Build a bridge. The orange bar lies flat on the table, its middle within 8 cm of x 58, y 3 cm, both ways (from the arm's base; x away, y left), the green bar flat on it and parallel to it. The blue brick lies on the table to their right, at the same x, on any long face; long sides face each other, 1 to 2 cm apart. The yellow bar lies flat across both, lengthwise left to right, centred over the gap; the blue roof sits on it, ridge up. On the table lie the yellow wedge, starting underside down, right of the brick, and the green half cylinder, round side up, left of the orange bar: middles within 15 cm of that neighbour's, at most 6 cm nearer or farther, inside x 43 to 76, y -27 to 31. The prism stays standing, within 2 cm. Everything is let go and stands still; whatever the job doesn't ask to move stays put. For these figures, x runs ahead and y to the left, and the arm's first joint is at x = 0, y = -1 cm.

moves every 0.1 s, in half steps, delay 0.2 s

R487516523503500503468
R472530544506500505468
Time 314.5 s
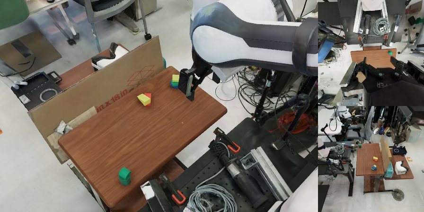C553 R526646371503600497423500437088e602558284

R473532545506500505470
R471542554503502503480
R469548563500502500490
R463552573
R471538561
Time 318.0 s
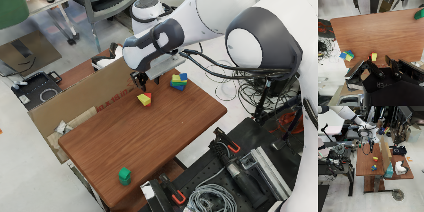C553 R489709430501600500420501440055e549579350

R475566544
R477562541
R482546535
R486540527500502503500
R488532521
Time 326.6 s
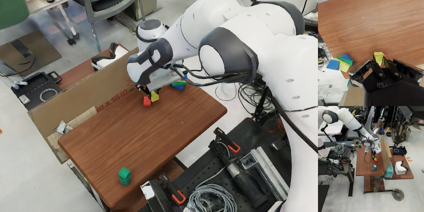C553 R496734439501600499411501455029e543595361

R552514490503532503490
R545512493503530503490
R529504496503522503490
R519506495503518503490
R513508497503514503490
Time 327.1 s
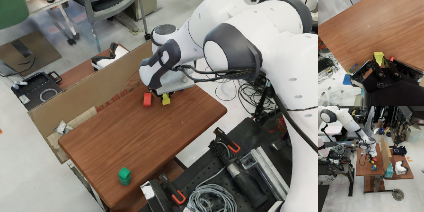C553 R505738438501600499405501470029e545594362

R511510499503514503490
R510514500503514503490
R510512503503512503490
R506516505503510503490
R505520507503508503490
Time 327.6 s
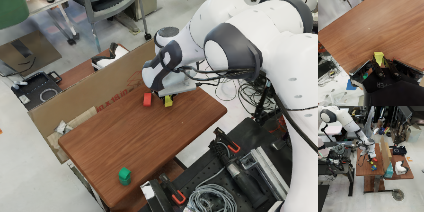C553 R507739437501600498403501474029e546594362

R502520507503508503490
R501518506503508503490
R499514507503508503490
R498510509503506503490
R498508509503506503490
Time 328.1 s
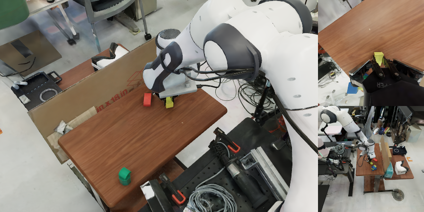C553 R508741436501600498403501475029e546594362

R498508509503506503490
R499508507504506501490
R501506506
R500504503
hold
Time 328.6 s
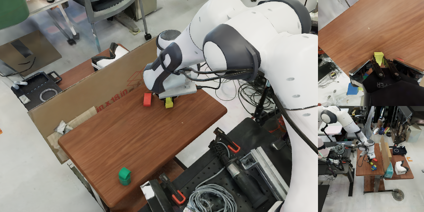C553 R507742437500600500403500477029e545595363

hold
hold
hold
R498498499500500500527
R498498499500500500527
R502484494500500500527
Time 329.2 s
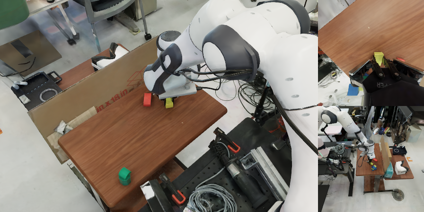C553 R508742438500600500402500478029e545595363

R506472489500500500520
R508444491498500499511
R510418490
R522394508
R535380523
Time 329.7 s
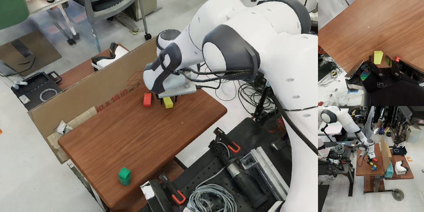C553 R507738439500600502402500478056e546593361

R547392541
R554412551
R552436553496496499500
R550460559496496499500
R546474558496496499500
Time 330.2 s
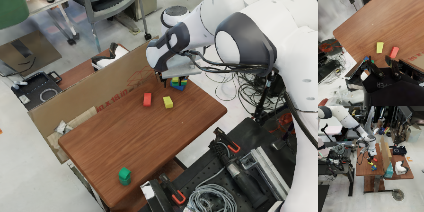C553 R513720447500600502402500481056e550586359

R539482553494494498500
R532490549494494498500
R524498540496494499500
R519508534496494499500
R515516525496494499500
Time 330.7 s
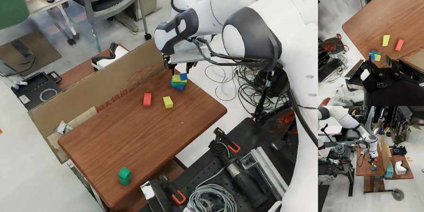C553 R519716456500600502402500482056e554586361

R514518521496494499500
R514518521496494499500
R515516520496494499500
R515514520496494499500
R513514519496494499500
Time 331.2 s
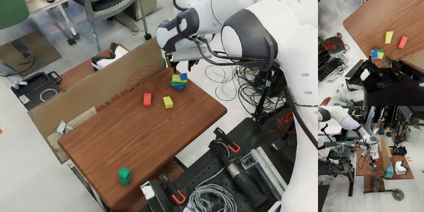C553 R521718460500600502402500482056e554589363

R511510514494494501500
R510508510494494501500
R506504508494494501500
R506502505494494501500
R505502504494494501500
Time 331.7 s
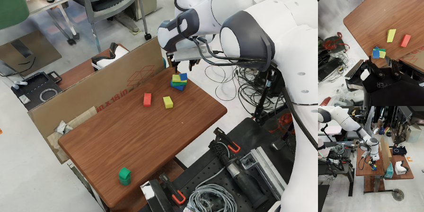C553 R522719462500600502402501482056e554591365

R505502504494494501500
R503504503496496499500
R500504503
hold
hold
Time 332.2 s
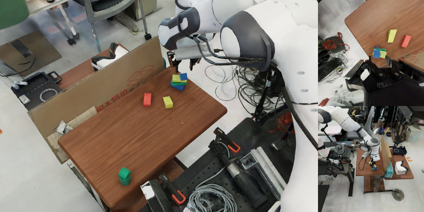C553 R523719462501600500402501480056e555591365

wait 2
R503498500
R504498498
R504510501
R503520503
R502528504
R501524506
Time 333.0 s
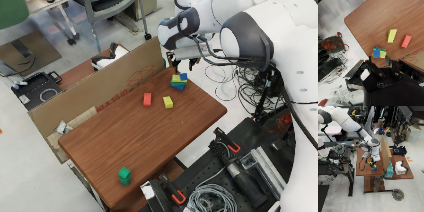C553 R523720462501600499402501480056e555593366

R499522507
R499520507
R498520506
R498520506
R498520506
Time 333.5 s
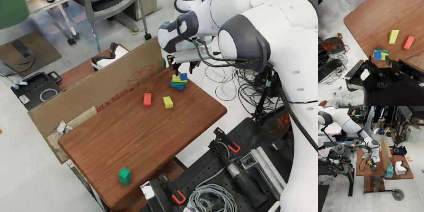C553 R523724462501600498402501480056e554595367

R499518504
R498512506
R498508506
R498504506
R498504506
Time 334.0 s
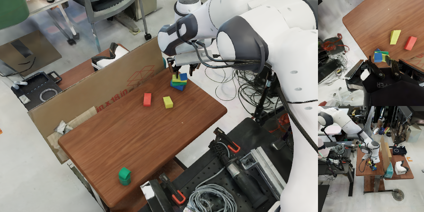C553 R523727461502600498402501480056e554596368

R498502506
R498502506
R499504504
hold
hold
hold
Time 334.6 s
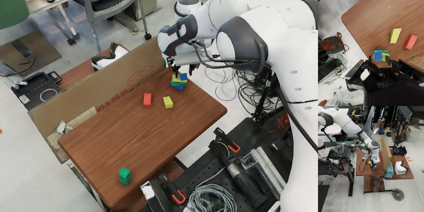C553 R523727462501600500402501480056e554596368

R501498496
R501498496
R500498497
R500496497
R500496497
R501496498
R501496498499500502460
R501496498499500502460
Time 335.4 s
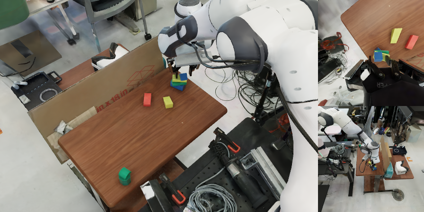C553 R523728462501600500402501480056e554596368

R500496497499500502460
R500496497500500500460
R500496497500500500466
R500496497500500500471
R500488497500500500471
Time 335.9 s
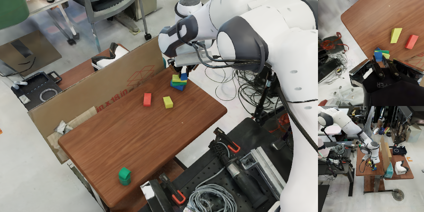C553 R523727462501600500402501480029e554596368

R500480497500500500471
R500468497
R500458497
R501466496
R502478494
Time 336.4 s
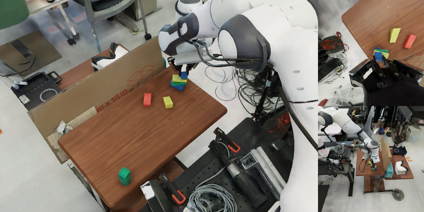C553 R523724463500600501402500480029e555594367

R504490493
R504498493
R504502493
R502502494
R503500497
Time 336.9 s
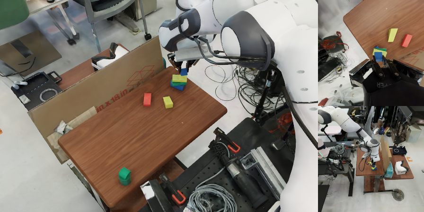C553 R523721462500600501402500480029e555592366

hold
hold
hold
hold
R502498504
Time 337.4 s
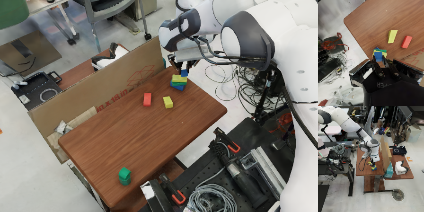C553 R523721461500600500402500480029e555592366

hold
hold
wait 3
R502500476500512500490
R505500450500524500490
R509512422500534500490
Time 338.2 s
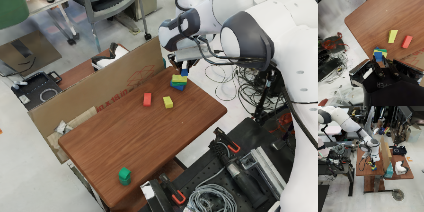C553 R523721462501600500402501480029e555591365

R512524406502540501490
R510526412502538504490
R513538415503540505490
R513544420503542505490
R511544429505538504490
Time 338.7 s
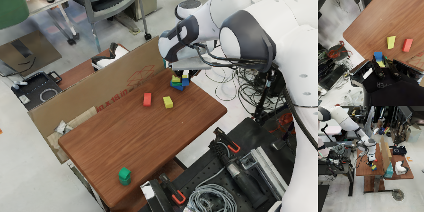C553 R525725449502600498400502500029e553588362

R508546442505534504490
R505544455505532504490
R502540468505528504490
R505538478505524504490
R502536488505520504490
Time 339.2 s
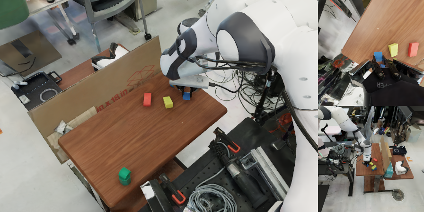C553 R526734439502600498402502519029e551587360

R502534494503516503490
R500532497503512503490
R497532500503510503490
R496526502505510504490
R495526503505508504490
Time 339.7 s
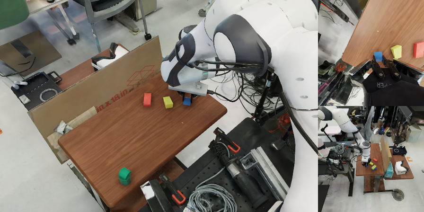C553 R527738437502600498403502525029e550589361

R493528505505506504490
R493526505505506504490
R491522505505506504490
R491518505505506504490
R489514507505506504490
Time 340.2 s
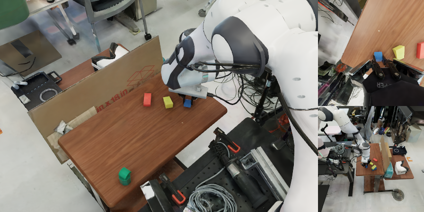C553 R528741437502600498404502526029e549590362

R489512507505506504490
R489512507505506504490
R492512504
R494510501
R497504500
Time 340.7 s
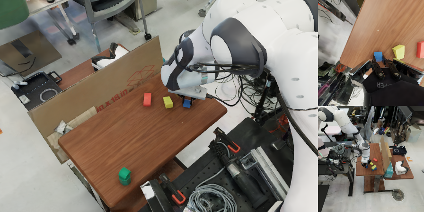C553 R527742438501600500404501528029e549591362

hold
hold
hold
hold
hold
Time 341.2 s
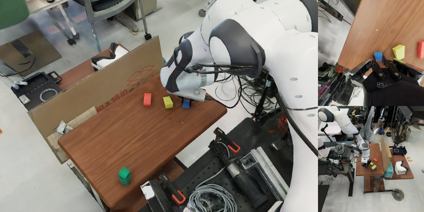C553 R527742438500600501404500529029e548592362

hold
R501498498497500500522
R501498498497500500522
R504484493497500500522
R506470487497500500515
R505440494497496500506
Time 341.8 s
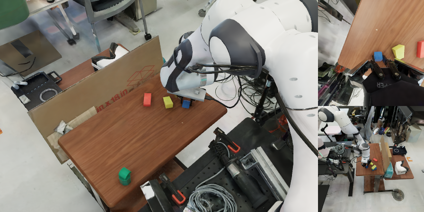C553 R526742438500600501404500529044e549591362

R503412500497492500500
R496396530496482499500
R492392558497472497500
R489414574498470496500
R491442578498472496500
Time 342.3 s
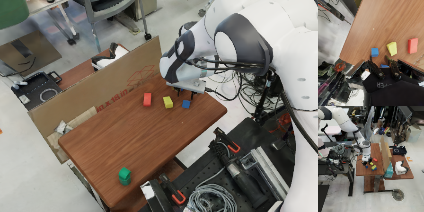C553 R524730442499600501403499525051e551587360

R496470569498476496500
R499488558498480496500
R501502547497482495500
R500514538497484495500
R501520534498486496500
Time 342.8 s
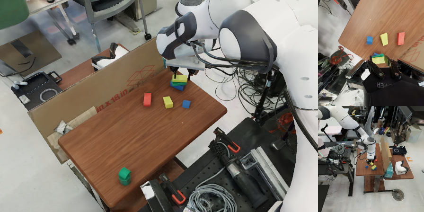C553 R521720454498600501401498514051e552587361

R502522530498486496500
R503520525498488496500
R503518525498488496500
R503516525498488496500
R502516523498488496500
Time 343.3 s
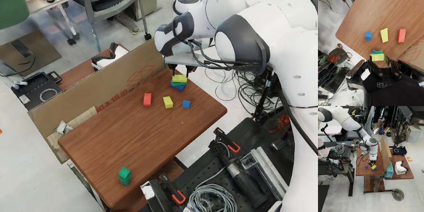C553 R520722459499600501401499510051e551591364

R505514519497488497500
R507512513497490497500
R508510509497492497500
R509508505498492496500
R507506504498492496500
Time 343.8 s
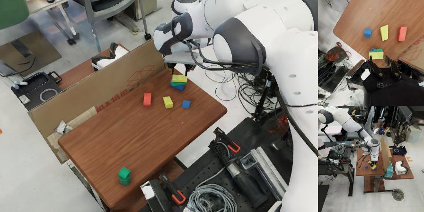C553 R519724461499600501400498508051e551594365

R507506504498492496500
R507504504497494497500
R506504502
R503502503
hold
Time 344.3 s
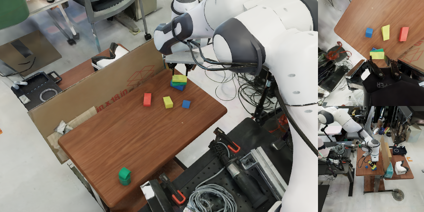C553 R520724461500600500400500505051e551595366

hold
hold
hold
hold
hold
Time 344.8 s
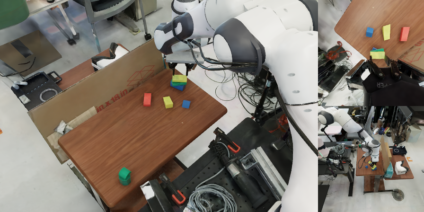C553 R520724462500600499400500504051e552595367

R501500498501502498537
R500502497501502498537
R497508500501502498535
R496512502501502498525
R496522505501502498516
R495526506501502498508
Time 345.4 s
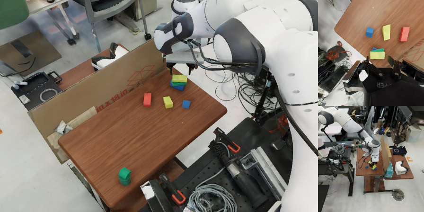C553 R520725462500600499400500504080e552596367

R495524506
R495524506
R495522506
R496522505
R496518505
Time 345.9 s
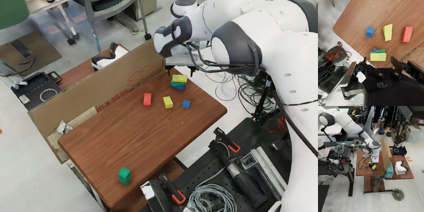C553 R520729461501600498400501504087e551598368

R496516505
R496514505506502502500
R495510506506502502500
R496508505
R496506505
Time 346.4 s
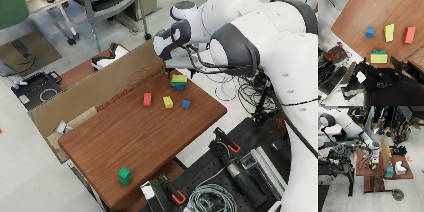C553 R520731461501600498400501504087e551599368

R496504505
R496504505
R496502505
R499504502
hold
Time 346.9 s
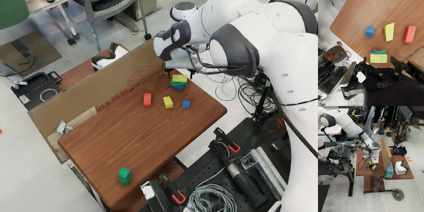C553 R520732462501600499400501504087e551600368

hold
R501500496
R498498496
R498496496
R500496497
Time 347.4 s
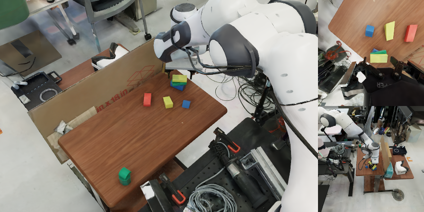C553 R520732462501600500400501504087e550600369

R500496497
R500496497
R500494497499500502460
R500492497499500502460
R500492497500500500460
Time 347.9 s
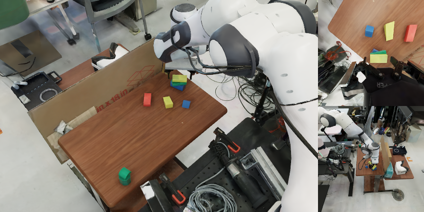C553 R520733462500600500400500505085e550600368

R501492498500500500460
R501494498498500499460
R503494497498500499460
R503486497498500499460
R503478497498500499460
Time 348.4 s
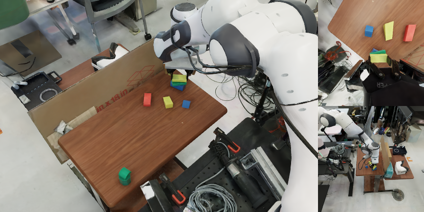C553 R519732462500600500400500505060e551599368

R503464497
R502454494
R504462493
R506474492
R508488491
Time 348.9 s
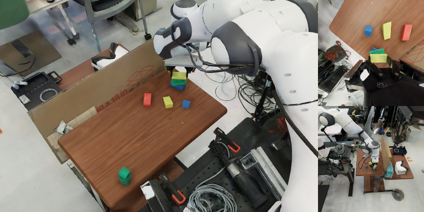C553 R519727463499600501400499505060e551597367

R508496491
R507500495
R504498498
hold
hold
